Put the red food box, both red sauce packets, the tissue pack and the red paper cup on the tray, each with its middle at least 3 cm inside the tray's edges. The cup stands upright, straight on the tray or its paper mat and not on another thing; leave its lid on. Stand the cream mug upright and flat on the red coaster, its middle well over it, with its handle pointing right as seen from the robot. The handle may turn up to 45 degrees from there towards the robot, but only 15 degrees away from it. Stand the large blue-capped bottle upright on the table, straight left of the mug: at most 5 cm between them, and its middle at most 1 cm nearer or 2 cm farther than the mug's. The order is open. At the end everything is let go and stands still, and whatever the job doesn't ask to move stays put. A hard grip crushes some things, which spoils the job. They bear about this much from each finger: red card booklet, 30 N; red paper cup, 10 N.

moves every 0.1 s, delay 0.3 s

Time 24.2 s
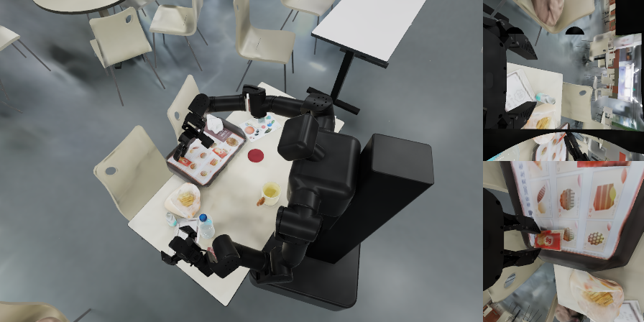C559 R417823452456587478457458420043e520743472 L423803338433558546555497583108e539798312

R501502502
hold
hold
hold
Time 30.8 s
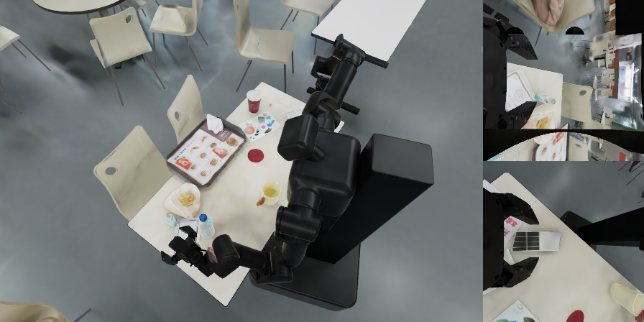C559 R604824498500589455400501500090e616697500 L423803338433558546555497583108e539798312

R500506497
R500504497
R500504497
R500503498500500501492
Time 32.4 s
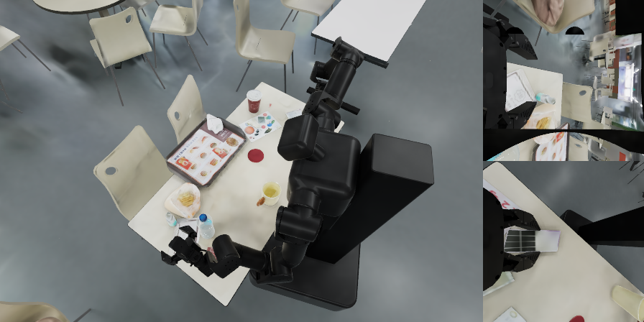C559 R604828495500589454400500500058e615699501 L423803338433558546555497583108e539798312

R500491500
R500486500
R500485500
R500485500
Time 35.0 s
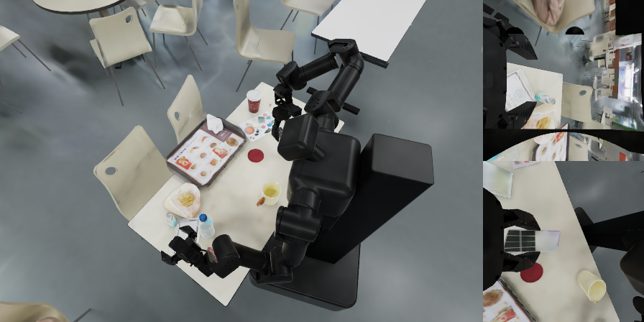C559 R555806470511593465411493455058e618702501 L423803338433558546555497583108e539798312

hold
R495501501500501501490e499502501
R482503504500505502490e496507504
R464506509499510503490e490515508
R448508514499514505490e483522512
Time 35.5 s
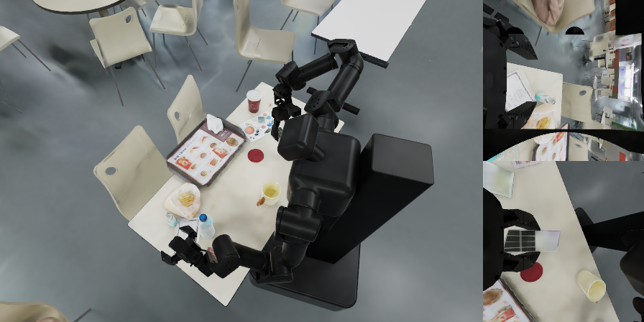C559 R554806470511593465411493455058e617703501 L423803338433558546555497583108e539798312

R434509518498518505490e477527514
R424508519497520505490e469531516
R416507520497522504490e462532515
R411505519496523503490e455532513
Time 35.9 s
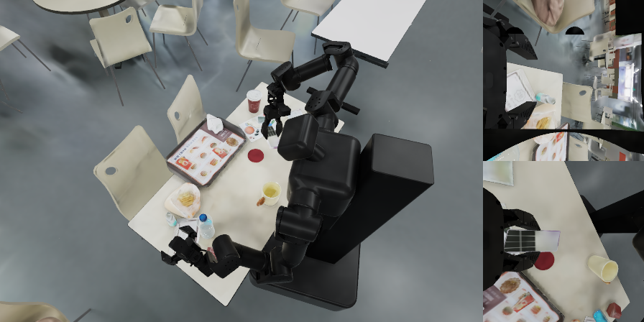C559 R538808474500593463405488470058e612709505 L423803338433558546555497583108e539798312

R410503517496523502490e450530509
R412500514495523501490e445525505
R415496508495522499490e442520501
R422494504495521497490e441514496
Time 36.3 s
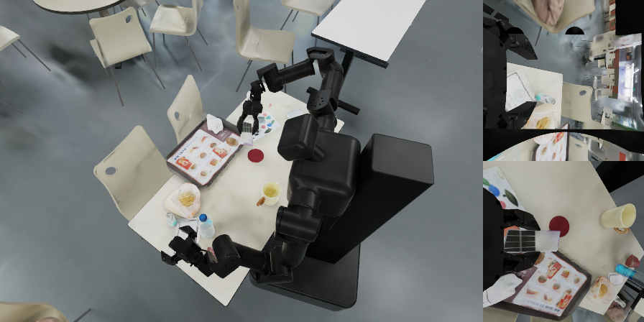C559 R503811483484591462401484503058e596722510 L423803338433558546555497583108e539798312

R429491497495518497490e442509492
R439491494496516495490e446504489
R449490491497515495490e451500487
R458489489498512495490e458497486
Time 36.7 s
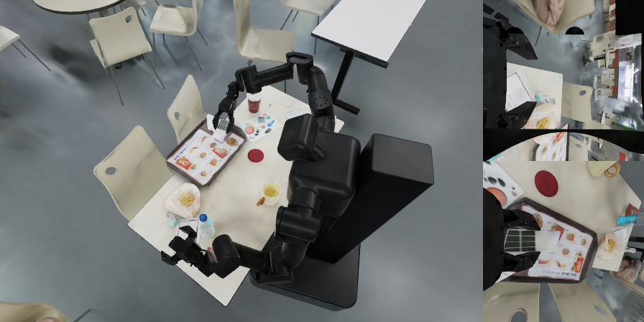C559 R470810486474589461407488535058e573729510 L423803338433558546555497583108e539798312

R469490490498509496490e466496487
R478492491499507497490e476496490
R488496497500504498490e485497493
R495498499e493499497
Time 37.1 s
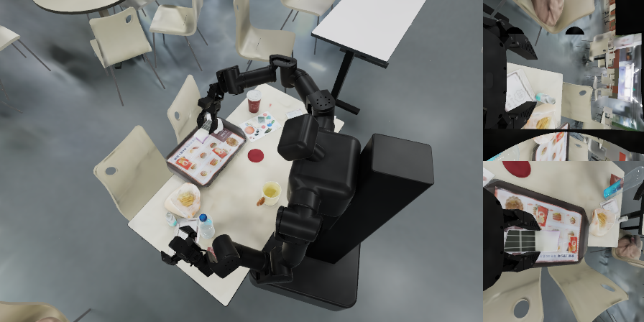C559 R449805481473589462416498555058e554729506 L423803338433558546555497583108e539798312

R499501502
R500502501
hold
R501501502
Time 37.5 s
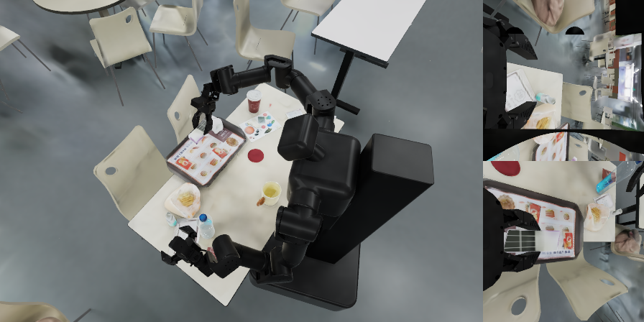C559 R446804480473589463418500557058e549729504 L423803338433558546555497583108e539798312

R500501502
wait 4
R501507500
R500512500
R500516500
R500516500
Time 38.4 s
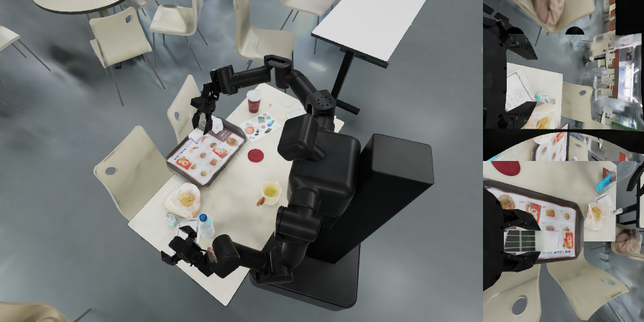C559 R446804480473589463418500558058e549729504 L423803338433558546555497583108e539798312

R501516500
R500516501
R500516501
R501513501
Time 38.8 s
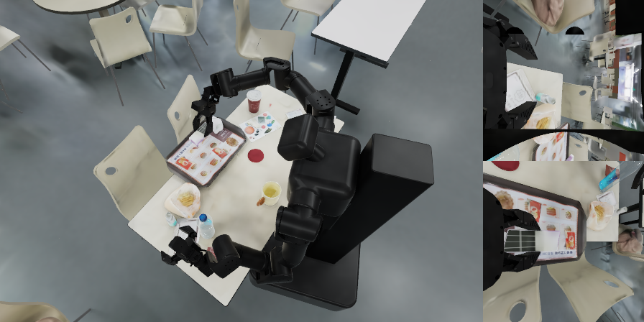C559 R446811480473589463418500558058e548731503 L423803338433558546555497583108e539798312

R501513500
R500514500
R500516500
R500516501
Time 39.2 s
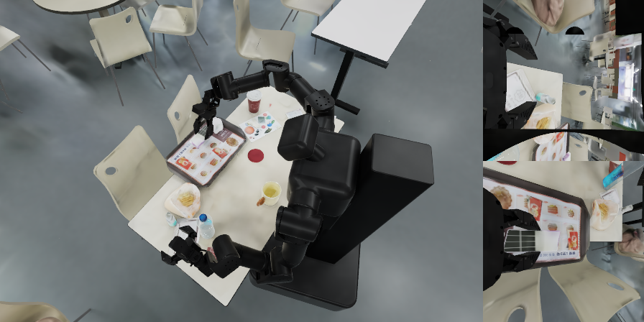C559 R446815480474589463418500558058e548733502 L423803338433558546555497583108e539798312

R500513501
R500513500
R500514500
R501510500
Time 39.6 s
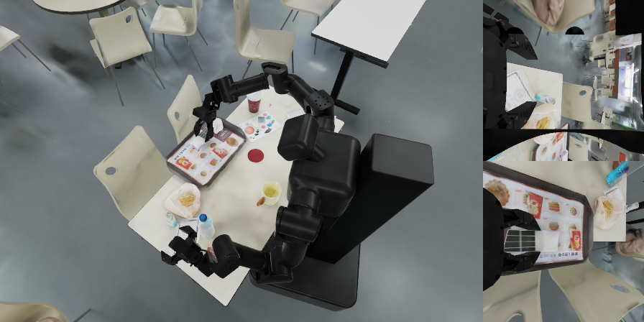C559 R446821480474589463418500558058e547736501 L423803338433558546555497583108e539798312

R501507501
R499506501
R499505500500500500521
R500502500500500500521
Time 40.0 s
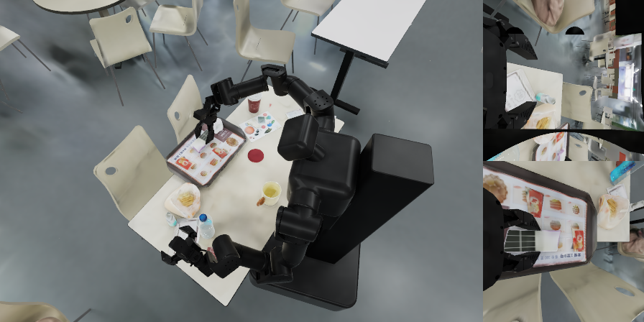C559 R447825480474589463418500558057e546737501 L423803338433558546555497583108e539798312

R500500500500500500517
R500500500500500500507
hold
hold
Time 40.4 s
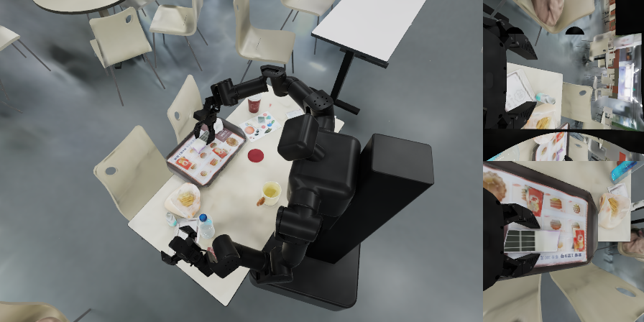C559 R446827480474589463418500558076e546738500 L423803338433558546555497583108e539798312

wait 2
R501495503
R503489505
R503488505
R503487504500500500531
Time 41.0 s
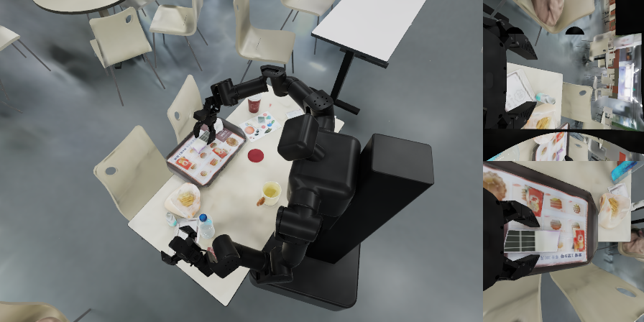C559 R447827481474589463418500558077e546738500 L423803338433558546555497583108e539798312

R503486504500500500531
R502485505500500500524
R503485505500500500510
R502484505
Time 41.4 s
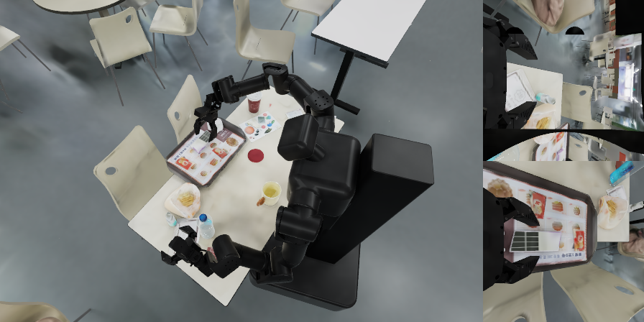C559 R448822483474589463418500558098e548736502 L423803338433558546555497583108e539798312

R502484505
R501486504
R501492503
R500496501
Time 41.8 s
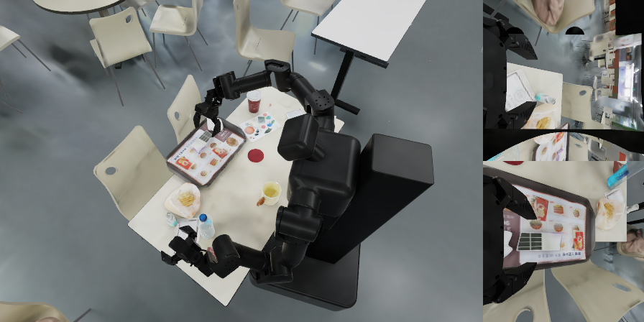C559 R450817485475589463418501558109e550733504 L423803338433558546555497583108e539798312

R499498500
R499498499
R499498499
hold
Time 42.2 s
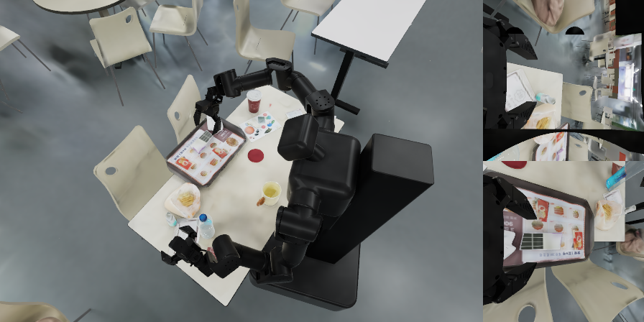C559 R450815486474589463418500558109e551732504 L423803338433558546555497583108e539798312

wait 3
R500500491499497500500e499501499
R502500465497489500500e494503497
R507500430493478500500e487505492
R519500400491468498500e480507488
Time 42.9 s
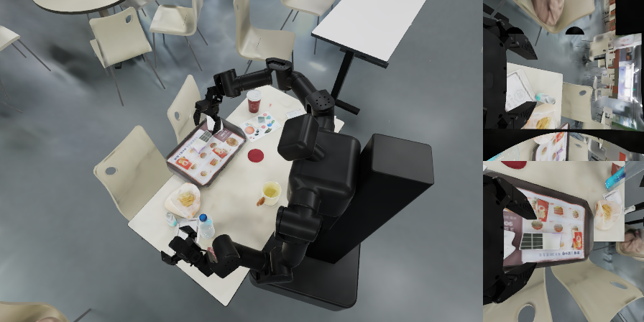C559 R450814485475589462418500557109e550733503 L423803338433558546555497583108e539798312

R537500384490460497500e475509483
R557496376489452497500e472510480
R577494384489448496500e471510476
R591491399490445495500e470511473
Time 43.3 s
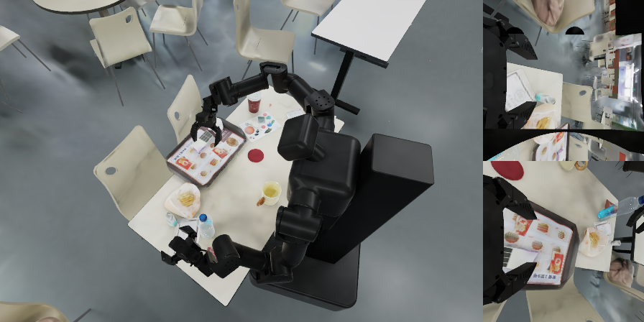C559 R455813454491585447403505524109e545734500 L423803338433558546555497583108e539798312

R599490422491444496500e471511471
R598490444492446497500e474510471
R589491467493450498500e478509471
R575493483494455499500e481508473
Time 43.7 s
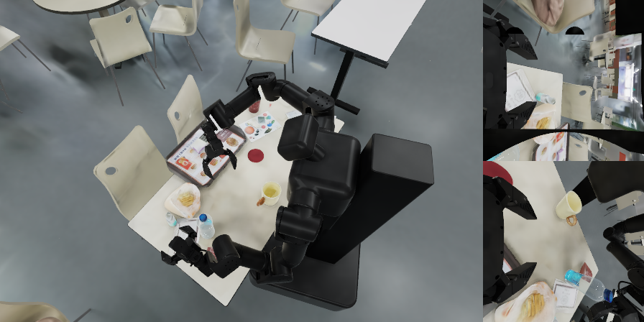C559 R492808405545574450421507440109e532738489 L423803338433558546555497583108e539798312

R558496495496462500500e485506477
R541498500497471500500e489505482
R524499501498483500500e494503489
R510501501499494500500e498501496
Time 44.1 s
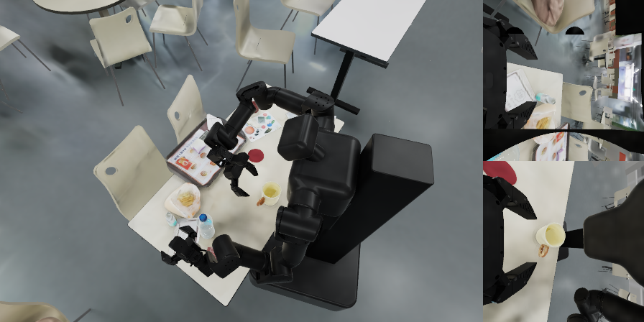C559 R523804397568571483475501403109e524741480 L423803338433558546555497583108e539798312

R503501501
hold
hold
hold
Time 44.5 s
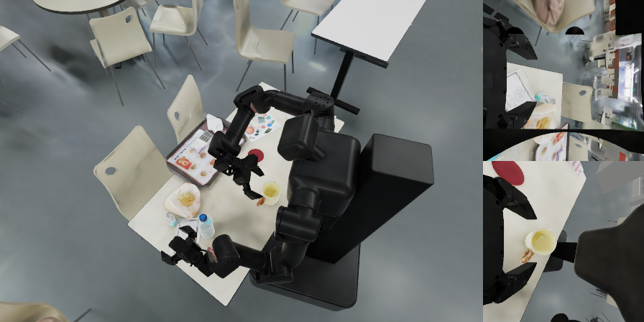C559 R529804397570571492490500401109e522742476 L423803338433558546555497583108e539798312

R505505499
R509509499
R512510499e496491499
R512510499e494487498
R510510502
R510511501
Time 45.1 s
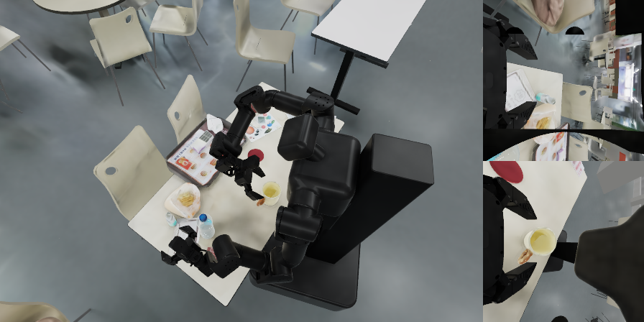C559 R532807396570571491489499401109e522742476 L423803338433558546555497583108e539798312

R509509499
R510509499e496493497
R511510499e495491497
R510510502
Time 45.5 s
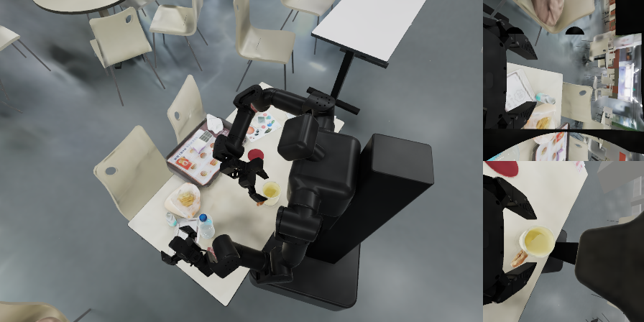C559 R535810396570571492490499401109e521739476 L423803338433558546555497583108e539798312

R509508501
R508507499
R508508499
R507506500
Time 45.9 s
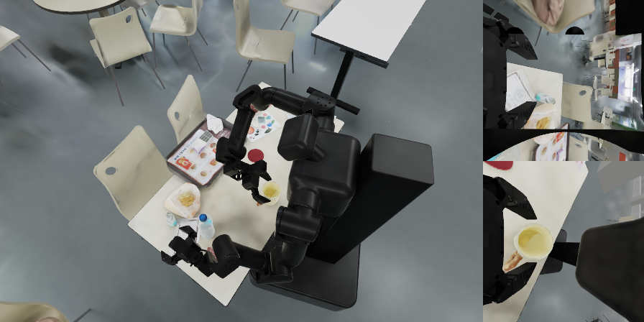C559 R539814396570571492490499401109e520739476 L423803338433558546555497583108e539798312

R505505500e498497498
R504505500e498497498
R502503501501500500467
R500501500501500500467
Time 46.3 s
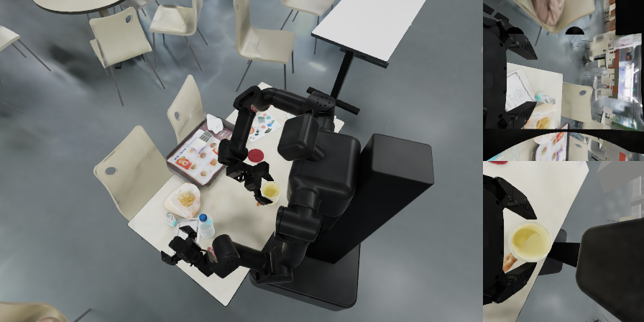C559 R542816395570571492489499401109e520739475 L423803338433558546555497583108e539798312

R500500499500500500471
R500500500500500500485
R500500500500500500484
R500500500500500500484
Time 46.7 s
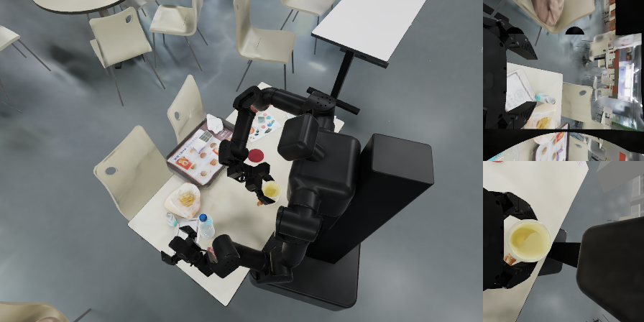C559 R542817395570571492489500401092e520739475 L423803338433558546555497583108e539798312

R500495500
R500491500
R500486500
R499484499
R499483499
R499486499
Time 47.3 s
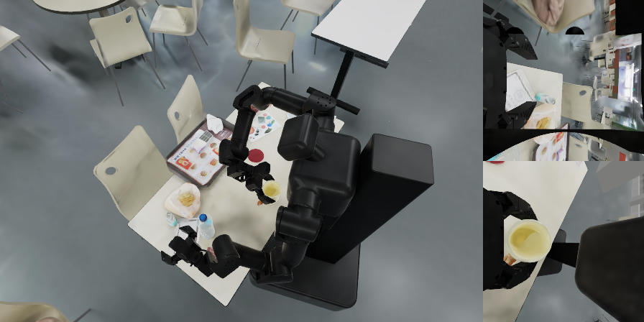C559 R543815396570571493489500401092e520737476 L423803338433558546555497583108e539798312

R499492499
R499497499
R500498499
R500498499
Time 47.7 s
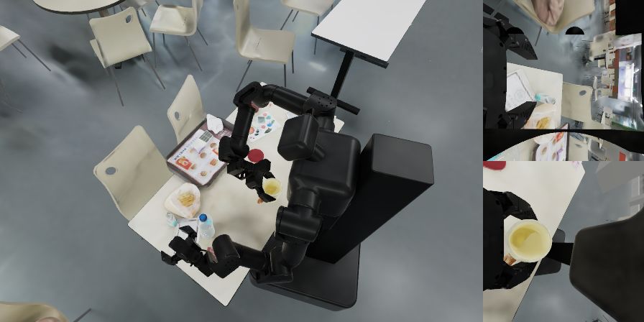C559 R542810396570571493489500401092e520735477 L423803338433558546555497583108e539798312

R500498499
R500498499
hold
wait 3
R500499499500503499490e503500504
